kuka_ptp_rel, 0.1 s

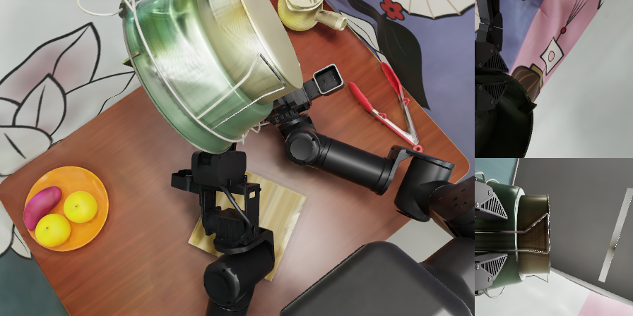R joints -7 -20 28 -94 -85 -45 77, 397 -142 372, 10 35 93, 96 -29 1, 47. L joints -2 10 -46 -132 124 -19 6, 429 -99 353, 74 -60 32, 16 61 78, 12. Camera 216 31 920, 16 -12 -98, -61 -79 0

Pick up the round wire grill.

R: PTP_REL {A1 1.06, A2 -0.83, A3 -0.61, A4 0.04, A5 -0.14, A6 -0.06, A7 0.49}
R: GRIP(49.7)
L: PTP_REL {A1 0.05, A2 -0.04, A3 -0.08, A4 0.13, A5 0.05, A6 0.12, A7 -0.23}
L: GRIP(0.0)
